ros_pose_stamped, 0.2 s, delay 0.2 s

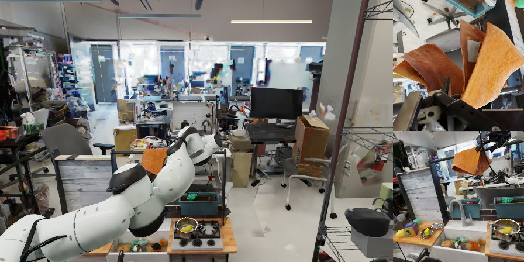R 692 -314 588, 48 70 -53, -77 62 14, 88. Camera -423 -478 1099, 96 2 -28, 3 -100 0
pose: {position: {x: 0.6924, y: -0.3138, z: 0.5879}, orientation: {x: -0.346, y: 0.802, z: 0.263, w: 0.410}}
gripper: {position: 0.0881}

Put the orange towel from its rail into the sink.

pose: {position: {x: 0.7027, y: -0.3034, z: 0.5911}, orientation: {x: -0.348, y: 0.786, z: 0.292, w: 0.420}}
gripper: {position: 0.0888}
